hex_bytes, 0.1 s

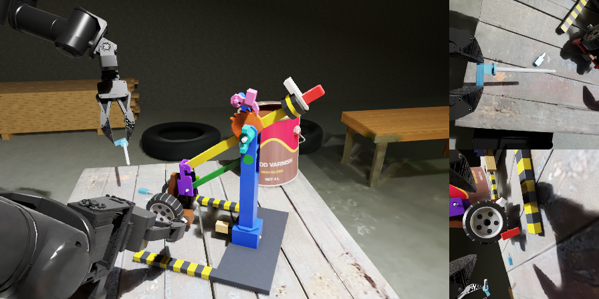R -131 383 539, 15 47 87, -94 -20 28, 90. L -297 366 876, 16 89 -42, -94 0 -34, 34. Camera 467, 0 41 91, 100 0 0

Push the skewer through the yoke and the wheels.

80080080080080080006A8017FB80B800800800FFF
